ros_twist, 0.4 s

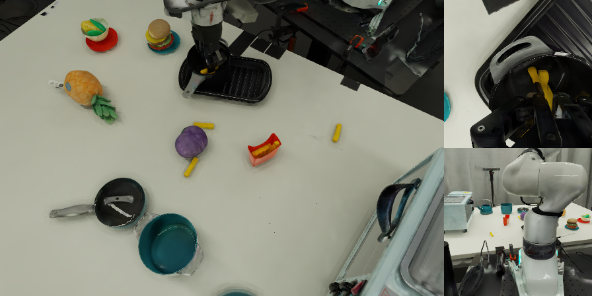R 542 -102 53, 0 0 -100, 18 98 -1, 10. Camera 890 335 665, -30 -34 -89, -74 68 -1

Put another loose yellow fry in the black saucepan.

twist: {linear: {x: 0.000, y: -0.001, z: -0.001}, angular: {x: 0.00, y: 0.00, z: 0.00}}
gripper: {position: 0.002}
